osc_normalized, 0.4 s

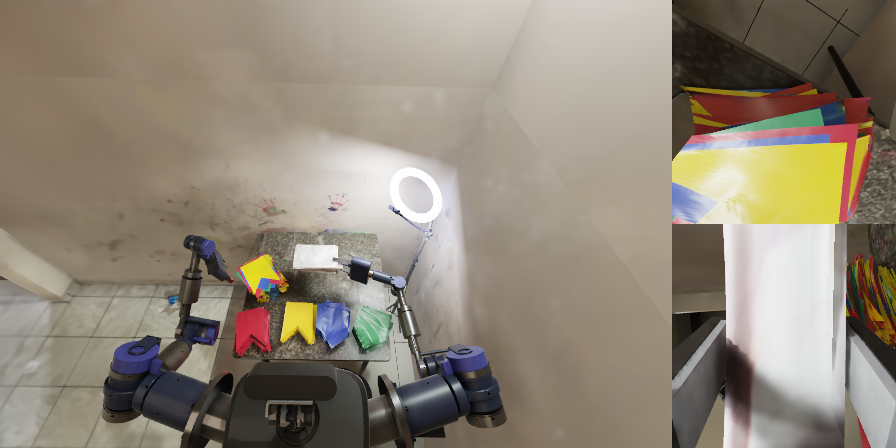R 580 -78 230, 34 94 -4, -6 -2 -100, 42. L 541 436 175, 10 -16 -98, 87 50 1, 82. Camera -96 -66 1356, 63 -1 -78, 1 -100 2

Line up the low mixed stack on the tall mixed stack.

[0.000, 0.000, 0.000, 0.000, 0.000, 0.000, 1.00, 0.019, -0.013, -0.137, -0.002, 0.000, -0.007, -0.81]
